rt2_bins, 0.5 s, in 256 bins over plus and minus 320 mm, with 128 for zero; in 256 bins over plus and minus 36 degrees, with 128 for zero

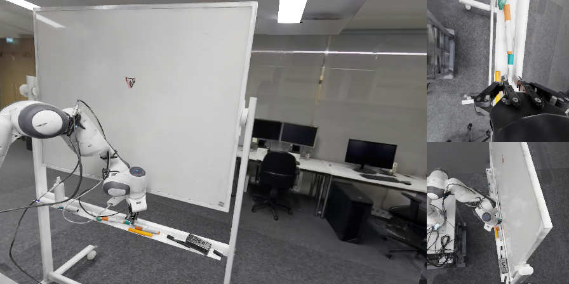R 564 -103 44, 24 23 -94, 96 10 27, 23. Camera -185 -739 702, 93 30 -20, 33 -94 11

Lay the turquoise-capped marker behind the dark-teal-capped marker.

0 130 129 125 128 128 128 186
